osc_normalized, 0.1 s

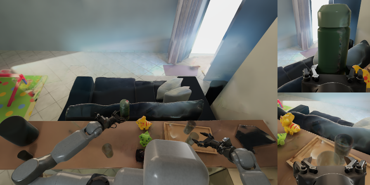R 381 -360 179, 61 46 -64, 60 -80 0, 89. L 508 182 212, 74 -59 -33, -61 -79 4, 69. Camera -48 57 1104, 66 3 -75, 8 -100 3

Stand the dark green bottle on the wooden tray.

[0.000, 0.000, 0.000, 0.000, 0.000, 0.000, -1.00, -0.137, -0.234, 0.077, 0.046, 0.017, -0.116, 0.37]
